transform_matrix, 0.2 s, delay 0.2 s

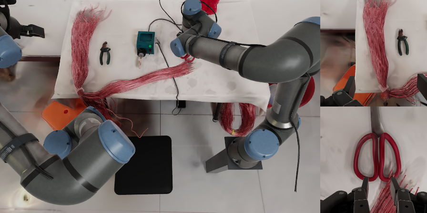R 558 -154 82, 5 -4 -100, -63 -77 0, 33. L 372 475 419, 48 1 -87, 2 -100 0, 87. Camera -165 -18 1038, 37 1 -93, 0 -100 -2
right matrix: 0.772 -0.633 0.054 0.558 -0.632 -0.774 -0.042 -0.154 0.068 -0.001 -0.998 0.082; gripper: 0.033
left matrix: 0.875 0.019 0.484 0.372 0.019 -1.000 0.005 0.475 0.484 0.004 -0.875 0.419; gripper: 0.087

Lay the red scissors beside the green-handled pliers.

right matrix: 0.772 -0.633 0.053 0.562 -0.632 -0.774 -0.043 -0.162 0.068 0.000 -0.998 0.071; gripper: 0.034
left gripper: 0.088
